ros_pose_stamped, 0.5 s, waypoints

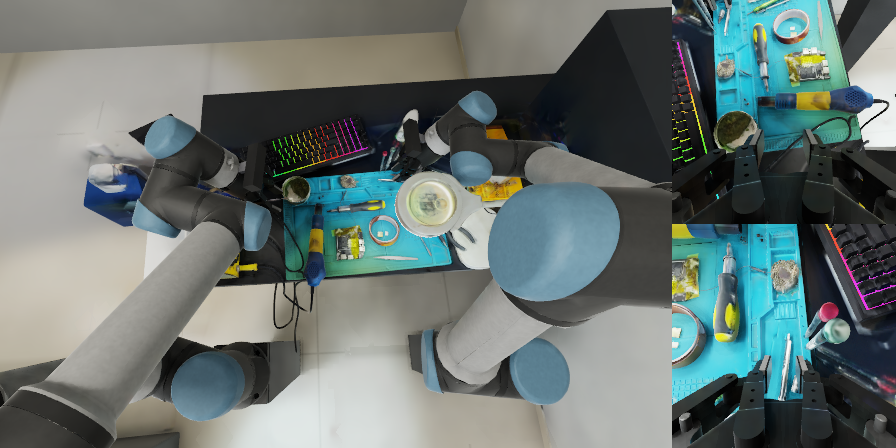R 507 -127 62, -4 46 -89, 100 -2 -5, 26. L 392 199 177, -4 -46 -89, -100 8 0, 40. Camera 75 56 898, 32 0 -95, -5 -100 -2
right_pose: {position: {x: 0.5073, y: -0.1268, z: 0.0619}, orientation: {x: -0.698, y: -0.675, z: -0.150, w: 0.184}}
right_gripper: {position: 0.0259}
left_pose: {position: {x: 0.3921, y: 0.1987, z: 0.1766}, orientation: {x: 0.659, y: -0.714, z: 0.162, w: 0.174}}
left_gripper: {position: 0.0398}

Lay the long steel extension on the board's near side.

right_pose: {position: {x: 0.5061, y: -0.1165, z: 0.0278}, orientation: {x: -0.700, y: -0.672, z: -0.153, w: 0.187}}
right_gripper: {position: 0.0198}
left_pose: {position: {x: 0.3922, y: 0.1987, z: 0.1766}, orientation: {x: 0.658, y: -0.714, z: 0.161, w: 0.174}}
